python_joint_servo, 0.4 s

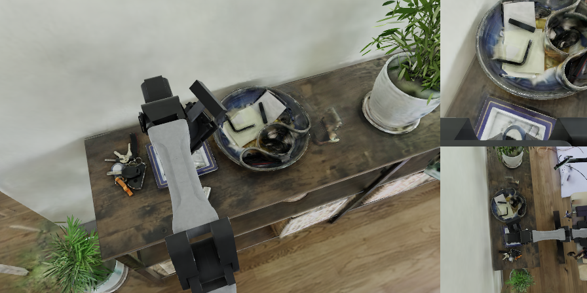R joints -1 146 147 -70 31 66, 551 -59 87, 30 -53 -80, -93 -34 -12, 28. Camera 152 3 757, 47 -16 -87, -32 -95 0
arm.servo_j([-0.009, 2.550, 2.569, -1.228, 0.550, 1.152])
arm.gripper.move(0.028)

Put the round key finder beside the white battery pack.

arm.servo_j([-0.009, 2.501, 2.549, -1.234, 0.547, 1.154])
arm.gripper.move(0.000)
